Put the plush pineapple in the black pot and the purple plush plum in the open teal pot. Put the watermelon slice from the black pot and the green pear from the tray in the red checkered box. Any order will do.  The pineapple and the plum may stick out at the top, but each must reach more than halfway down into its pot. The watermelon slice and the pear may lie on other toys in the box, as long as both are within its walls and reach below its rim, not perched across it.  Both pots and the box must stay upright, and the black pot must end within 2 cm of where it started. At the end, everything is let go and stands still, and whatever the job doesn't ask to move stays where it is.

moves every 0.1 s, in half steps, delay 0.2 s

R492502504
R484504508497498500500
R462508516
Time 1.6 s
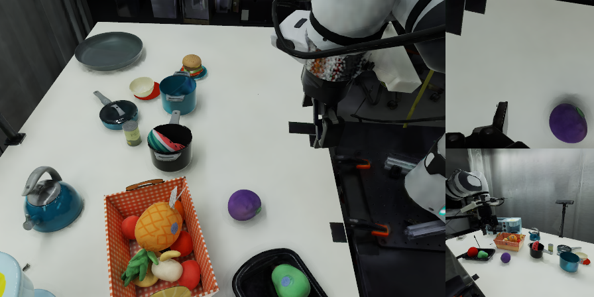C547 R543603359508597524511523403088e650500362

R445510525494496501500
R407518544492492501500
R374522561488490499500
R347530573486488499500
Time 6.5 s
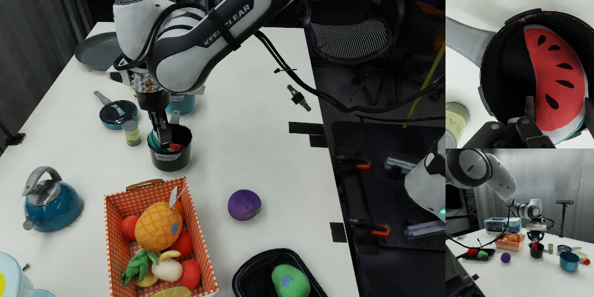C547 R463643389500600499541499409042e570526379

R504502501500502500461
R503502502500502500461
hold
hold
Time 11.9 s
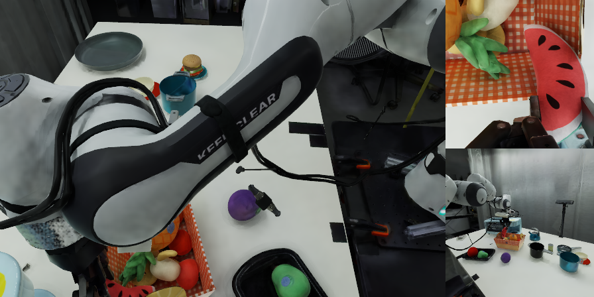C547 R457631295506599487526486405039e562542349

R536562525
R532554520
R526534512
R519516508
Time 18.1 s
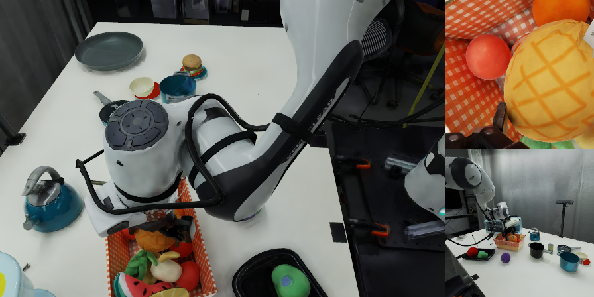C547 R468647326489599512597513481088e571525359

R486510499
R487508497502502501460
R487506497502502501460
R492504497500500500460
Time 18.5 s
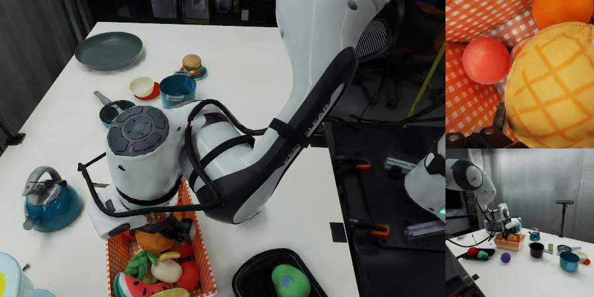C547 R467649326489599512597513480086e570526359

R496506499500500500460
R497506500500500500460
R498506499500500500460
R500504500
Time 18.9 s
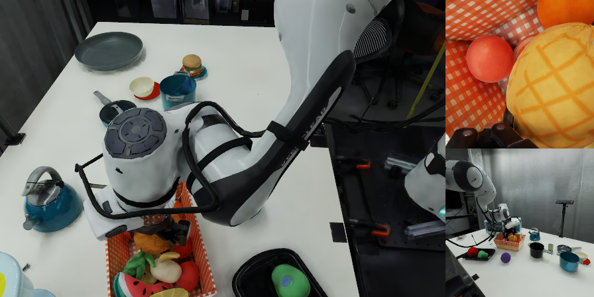C547 R466649326488599512597514480075e569527359

R500504500
R500504500
R500504500
R500504500
R500504500
R500504500
R500504500
R500504500
R500488500
R500472500
R500430500
R503390500
R507340501
R516306499
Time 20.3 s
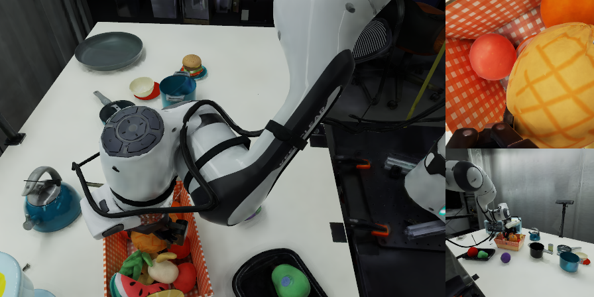C547 R464646326487598513597515479075e571526359

R522308527488504503490
R524326557477508510490
R526394606461518521490
R531454643449524529490
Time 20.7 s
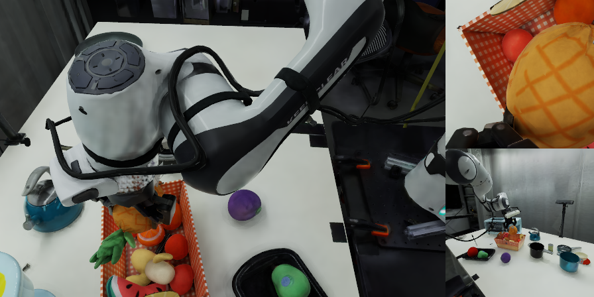C547 R461624326484598511595518475075e577520360

R535502664440530535490
R542520667439530533490
R546514620459522524490
R545506606463518522490
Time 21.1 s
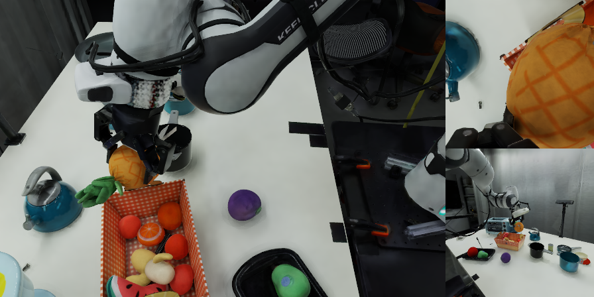C547 R458616345470594486587521456075e585512370

R541494562474512518490
R534494577466514521490
R531494565474510518490
R526502596463514522490
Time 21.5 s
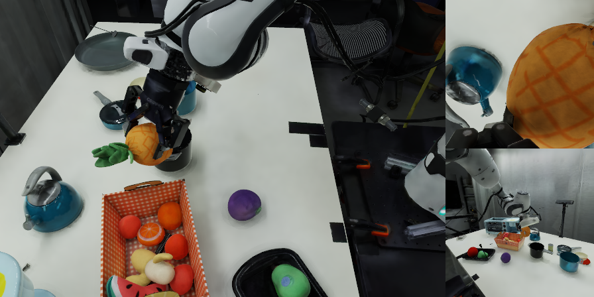C547 R459620362458585470578518440075e589511379

R521512620452518523490
R518516620447516522490
R514516612450512519490
R502502575462506516490
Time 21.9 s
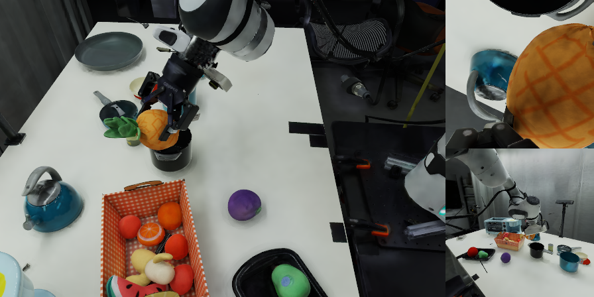C547 R461621377446573458570510429075e591512388

R495492539473502515490
R494482505486498512490
R498476486494496511490
R502474481498496509490
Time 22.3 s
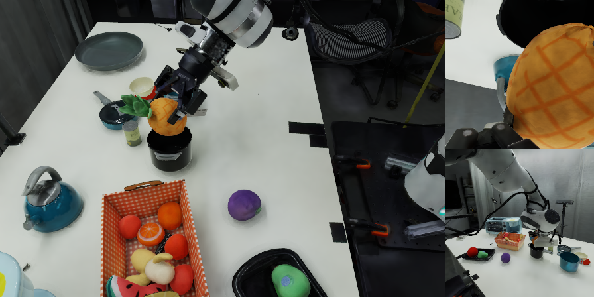C547 R462626393440561448564498423075e591517401

R507474485499496507490
R510478490499496507490
R511480493501496506490
R512482494501496506490
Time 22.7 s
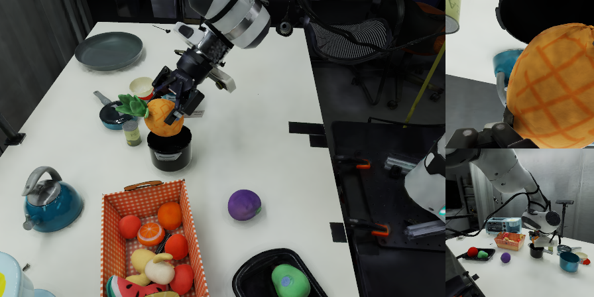C547 R461625391439559447564498424075e590518402

R514488495
R514492495
R514498495
R511500496
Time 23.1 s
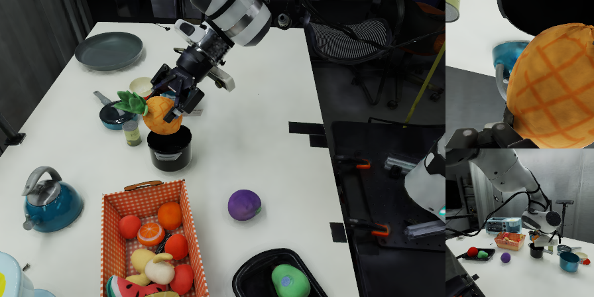C547 R461623391438556446565499424075e591518402

R507500498
hold
hold
hold
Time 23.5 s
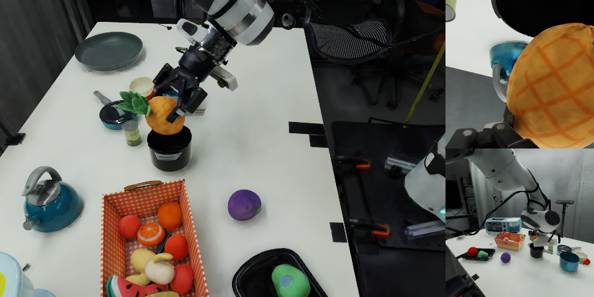C547 R462623390438557446566500425075e592517402

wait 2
R497522500
R496542499
R496560499
R492574501
R489582504
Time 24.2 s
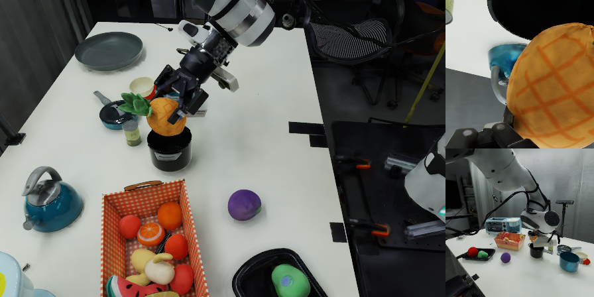C547 R463624390439557445566499425075e592517402

R486584505
R482578506
R478570506
R475552506
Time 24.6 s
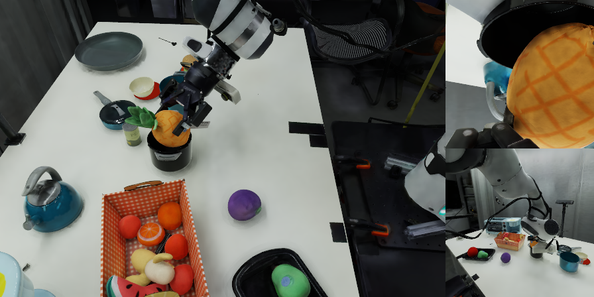C547 R465634389439557445566498425075e590521406

R474536505
R475524506
R476518504
R478516506504502501514
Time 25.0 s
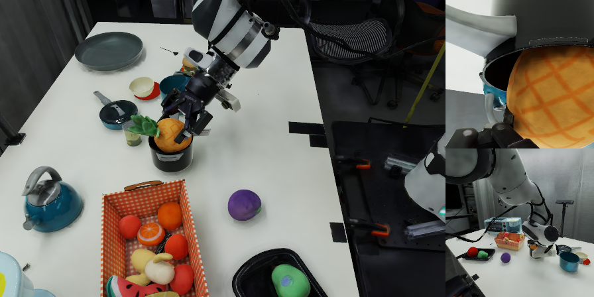C547 R465639390439556444566498425075e587525409

R479516504504502501513
R482516504504502501513
R488512503503502500507
R493508502
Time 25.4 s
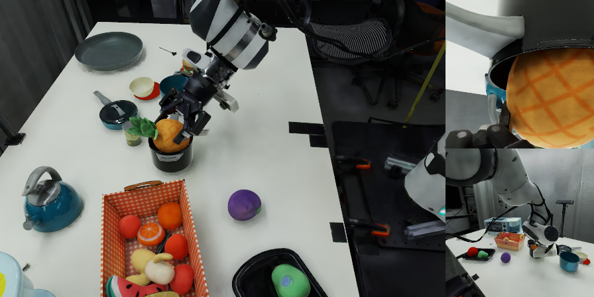C547 R463640390438557446566499425088e586526409

R498504503
hold
hold
R503498500
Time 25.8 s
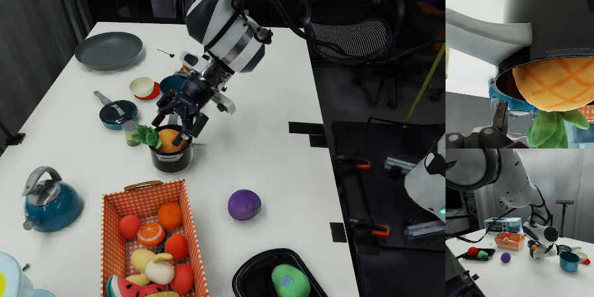C547 R462642390438557446565500424088e585527409

R504498498
R504498498
R504498498
R504498498
R504498498
R504498498
R515486509
R528474519
R561452532504500495500
R593432537506498492500
R620438489520498475500
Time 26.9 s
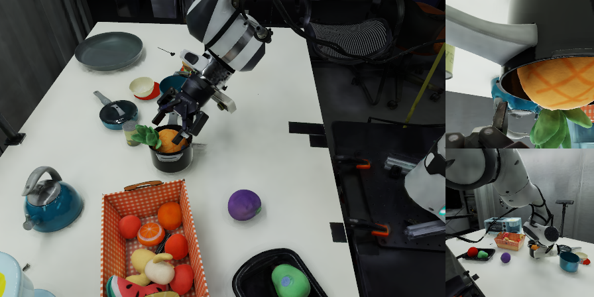C547 R462641392438558447565500424088e586525408

R638452440533498457500
R646468391543498445500
R646476371551498438500
R644480374554502441500
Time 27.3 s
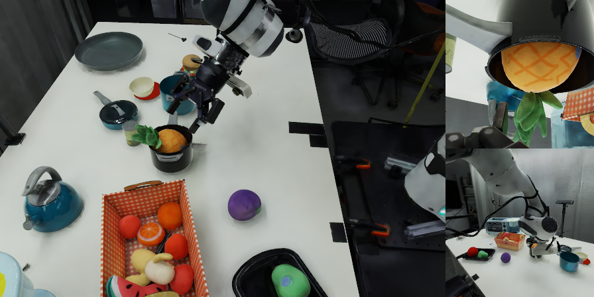C547 R474634392444567451566501425088e594515399

R611482422542504456500
R608486437541506461500
R582494473529508472500
R590498456533508465500
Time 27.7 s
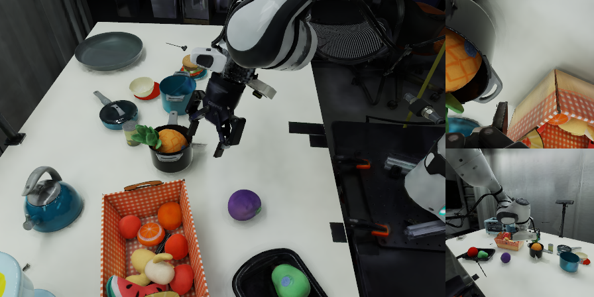C547 R490632371467589468569500428088e602504378

R603498433537506455500
R602494425538506454500
R595488427539506459500
R571488454531506471500
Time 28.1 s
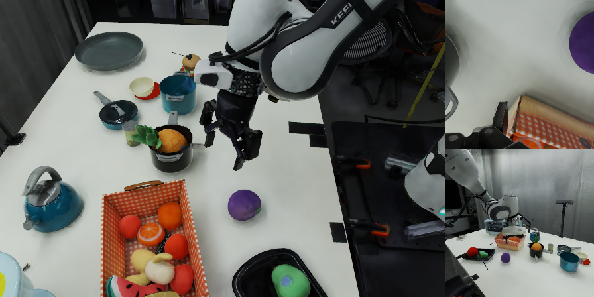C547 R503632360486598485569499428088e608501369

R551490476523506480500
R530492498515506487500
R517496508510506490500
R510496510508506493500
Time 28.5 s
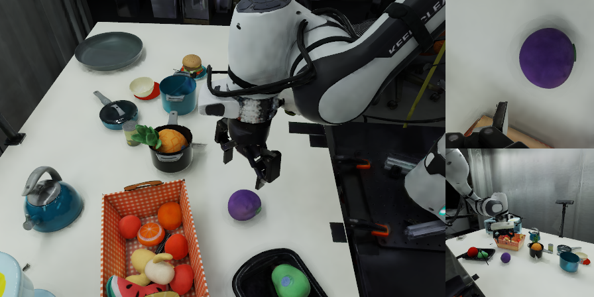C547 R511631352497600496569499427088e612500364

R505496509506504495500
R504496508505504496500
R504496508505504496500
R504496505504504495500
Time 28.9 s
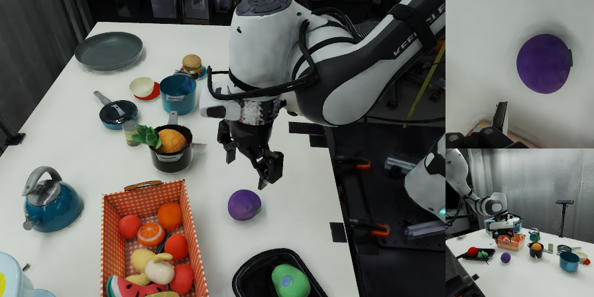C547 R513631352499600498568500427088e612500364

R502496504
hold
hold
hold
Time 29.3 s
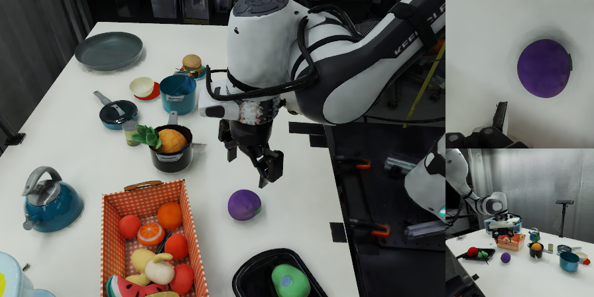C547 R513630353500600500567500426088e612500364

hold
hold
R500526500
R500550500
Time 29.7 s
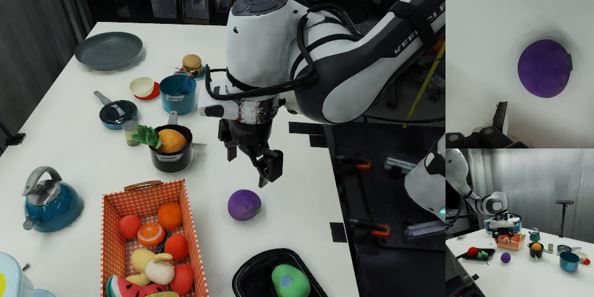C547 R513630353501600500567500425088e612500364

R498580499
R498602496
R496606495
R498602493495500504500
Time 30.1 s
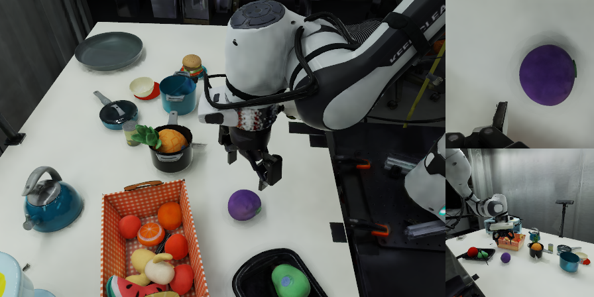C547 R513635354501600502567501426088e608501366

R496594492495500504500
R497590490495500504500
R498580486
R498574486
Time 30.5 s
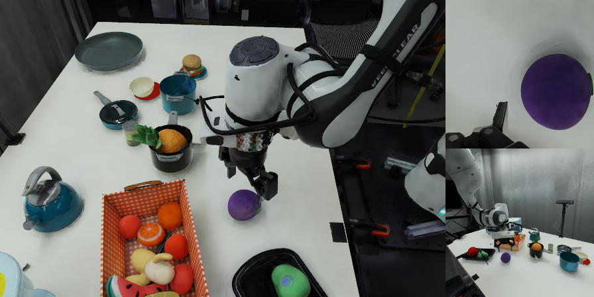C547 R513648355501600502567501426088e598505374

R498552486
R495532486
R493516487
R491508488
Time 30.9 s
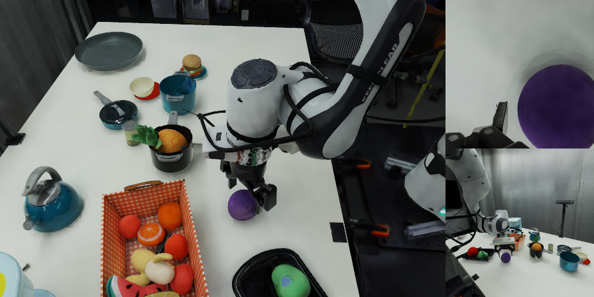C547 R514658355502600501567499426088e591509378

R493506489499500504460
R495508491498500503460
R498508493499500502460
R499508494499500502460
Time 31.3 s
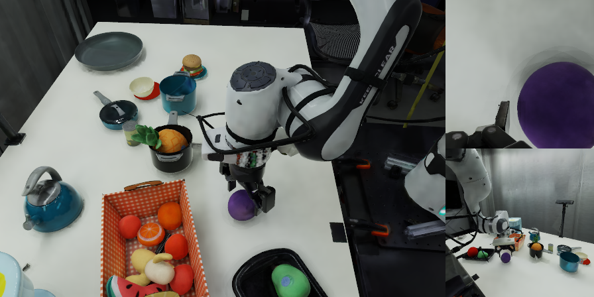C547 R513658354501600500567500426080e590510378

R501506496500500500460
R502504497500500500460
R502504497498500499460
R503504500498500499460
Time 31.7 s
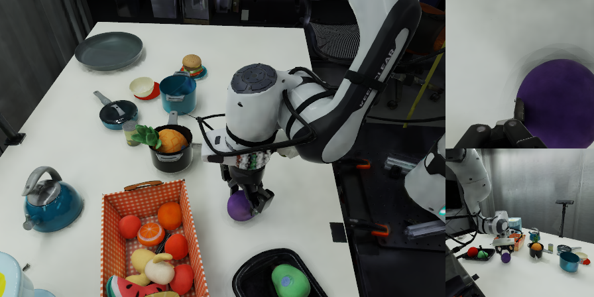C547 R513659354500600500567500426061e590510377

R503504500
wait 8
R503480500
R503460500
R499416507
